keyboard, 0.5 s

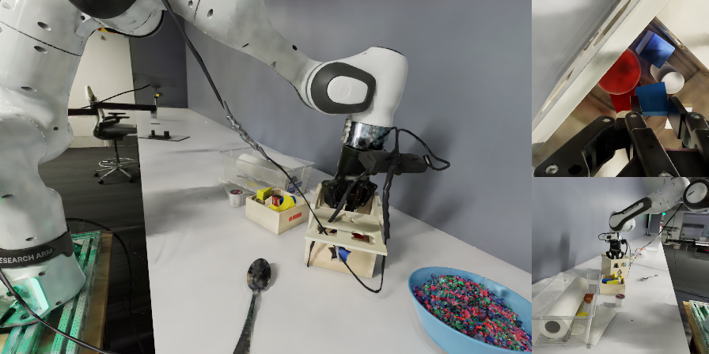R 185 268 537, -10 99 3, -92 -8 -39, 30. Camera 360, 2 32 95, 100 -5 0

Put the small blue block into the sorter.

> f2 z15
